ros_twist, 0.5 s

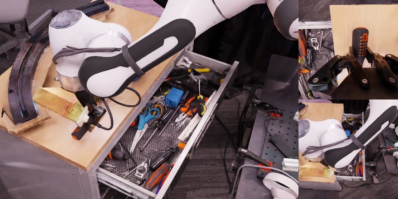R 626 313 44, 0 0 -100, 99 -10 0, 28. Camera 199 846 827, 28 -63 -72, -91 -41 0

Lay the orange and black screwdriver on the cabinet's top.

twist: {linear: {x: 0.001, y: -0.001, z: 0.001}, angular: {x: 0.00, y: 0.00, z: 0.00}}
gripper: {position: 0.000}
